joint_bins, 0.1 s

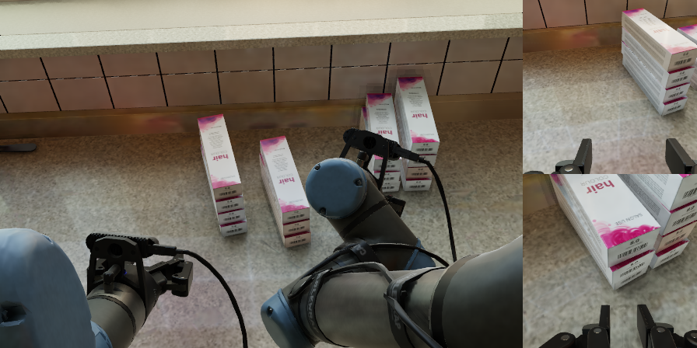R joints -54 -121 -112 -17 57 58, 669 -167 42, 56 -30 -77, -47 -88 0, 26. L joints -84 -113 -146 42 79 9, 526 173 104, 82 -13 -56, -16 -99 0, 65. Camera 5 -3 897, 65 2 -76, -2 -100 -4

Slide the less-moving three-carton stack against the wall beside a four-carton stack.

124 123 151 94 138 157 193 128 128 128 128 128 128 191
